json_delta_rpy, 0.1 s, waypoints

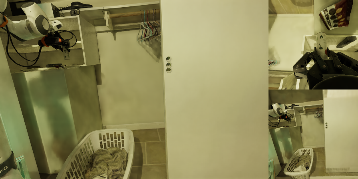R 502 -471 937, 49 -60 -64, 76 65 -3, 41. Camera -591 -78 833, 70 -68 -22, -71 -70 -9

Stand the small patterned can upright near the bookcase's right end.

{"arm": {"position": {"x": 21.1, "y": -31.1, "z": 1.0}, "rotation": {"roll": 0.3, "pitch": -2.8, "yaw": -1.5}, "grip": 0.02}}
